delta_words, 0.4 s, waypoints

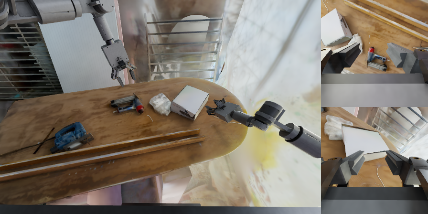R 312 606 605, -17 52 84, 80 -42 42, 48. L -176 445 621, 22 97 -5, -80 15 -58, 61. Base. Camera 788, 0 72 70, 100 0 0

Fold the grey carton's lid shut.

done
